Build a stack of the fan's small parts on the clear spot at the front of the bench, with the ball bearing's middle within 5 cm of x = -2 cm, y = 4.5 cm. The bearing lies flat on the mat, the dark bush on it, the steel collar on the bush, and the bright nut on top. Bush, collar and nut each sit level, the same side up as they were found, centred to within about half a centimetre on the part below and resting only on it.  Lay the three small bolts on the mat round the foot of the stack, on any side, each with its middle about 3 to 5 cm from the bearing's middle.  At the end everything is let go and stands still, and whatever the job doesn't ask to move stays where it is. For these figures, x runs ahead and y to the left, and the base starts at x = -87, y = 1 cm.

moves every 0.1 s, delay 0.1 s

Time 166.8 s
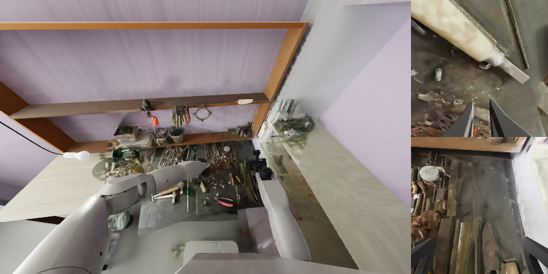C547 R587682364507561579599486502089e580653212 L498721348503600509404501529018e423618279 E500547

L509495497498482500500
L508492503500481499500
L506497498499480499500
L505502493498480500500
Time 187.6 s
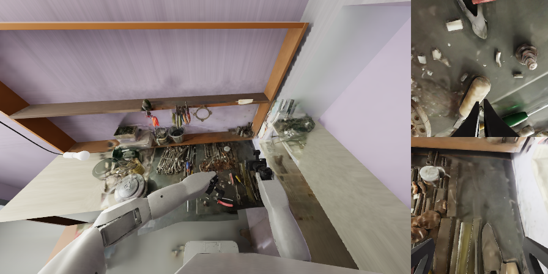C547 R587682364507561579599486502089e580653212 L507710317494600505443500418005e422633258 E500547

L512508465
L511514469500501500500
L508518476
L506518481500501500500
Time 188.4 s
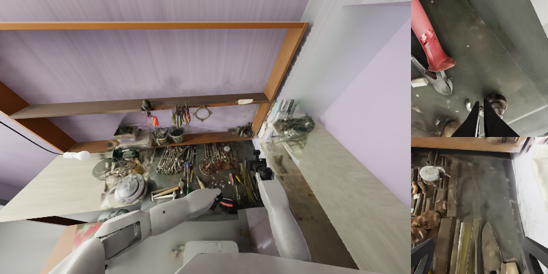C547 R587682364507561579599486502089e580653212 L512721302494600506442502418005e423638250 E500547

L500509497
L501508496
L500504497
L500504498
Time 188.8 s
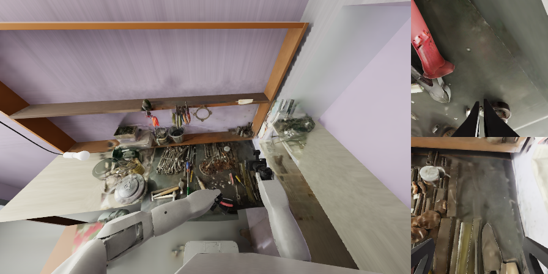C547 R587682364507561579599486502089e580653212 L512724302494600506443502418005e424639249 E500547

L499505499
L500507498
L500506497
L500503497
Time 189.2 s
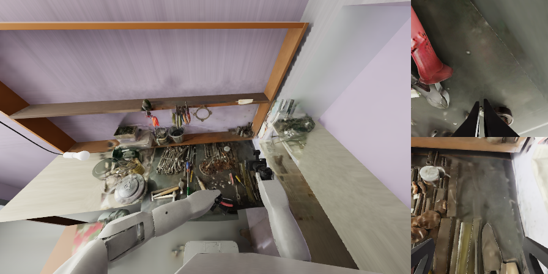C547 R587682364507561579599486502089e580653212 L512727302494600507443502418005e425639249 E500547

L500500498
hold
L499499498
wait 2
L499502499
L499504499
L500506499
L500506499
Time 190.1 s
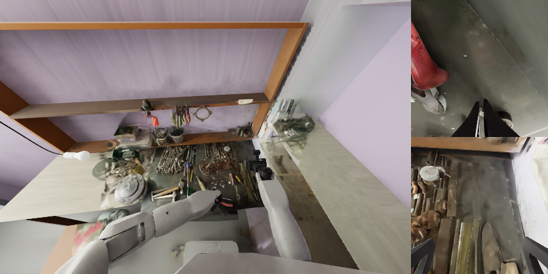C547 R587682364507561579599486502089e580653212 L512728302493600506442501418005e426639249 E500547

L501504499
L501502499
L500501499500500499514
L501500499500500499513
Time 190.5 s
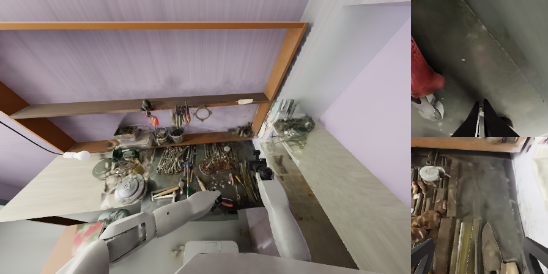C547 R587682364507561579599486502089e580653212 L512730302494600506442502419008e426640248 E500547

L500500499499500500509
hold
hold
hold
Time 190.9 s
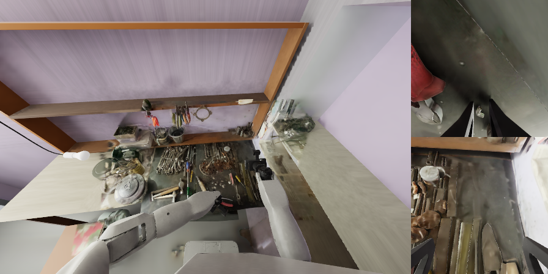C547 R587682364507561579599486502089e580653212 L512730302494600506442501419016e426640248 E500547

L499494503
L497490505
L497483505
L498478505
L497472505501499500513
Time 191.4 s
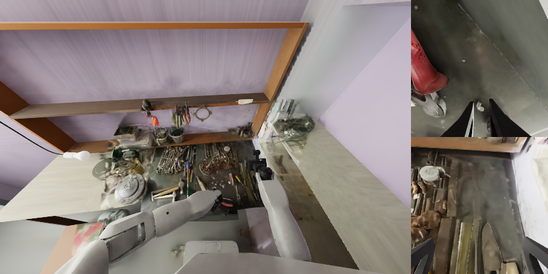C547 R587682364507561579599486502089e580653212 L513725301494600505441500419016e425639249 E500547

L497468504501499500513
L498465504501500500521
L498464504501500500515
L499471503501500500520
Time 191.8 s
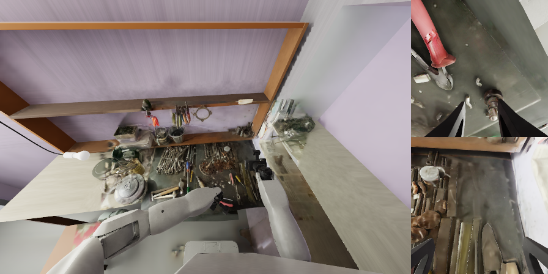C547 R587682364507561579599486502089e580653212 L512713301494600504441500419040e421636251 E500547

L499478501501500500513
L498487500501500500511
L498492501501499500506
L498496501
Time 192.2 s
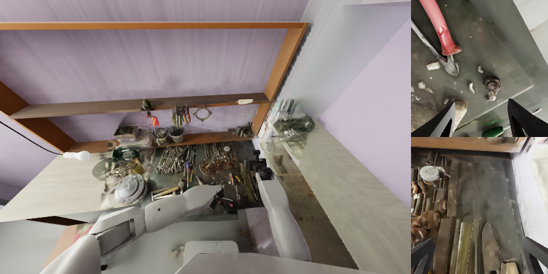C547 R587682364507561579599486502089e580653212 L512707301495600505441501419056e419635253 E500547

L499498501
L499498502
L498498502
L498498502
L499499501
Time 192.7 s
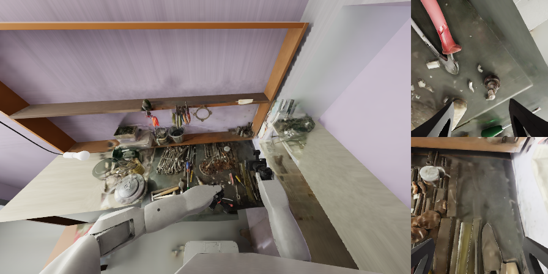C547 R587682364507561579599486502089e580653212 L512706302495600505442501419056e419635253 E500547

hold
hold
hold
hold
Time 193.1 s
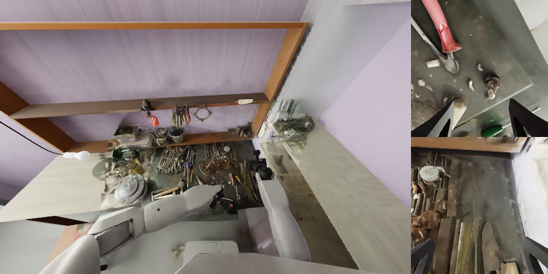C547 R587682364507561579599486502089e580653212 L512706302495600505442501419056e419634253 E500547

hold
hold
hold
hold
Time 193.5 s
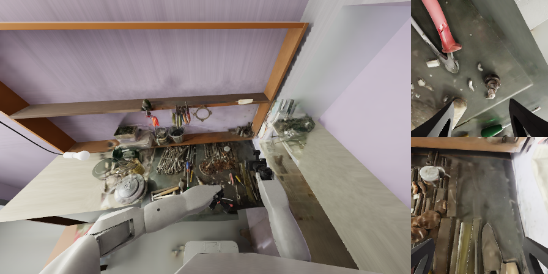C547 R587682364507561579599486502089e580653212 L512706302495600505442501419056e419634253 E500547

hold
hold
hold
hold
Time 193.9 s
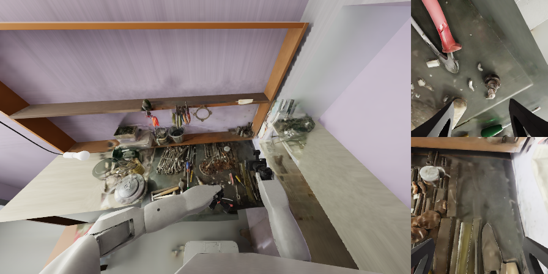C547 R587682364507561579599486502089e580653212 L512706302495600505442501419056e419634253 E500547

done
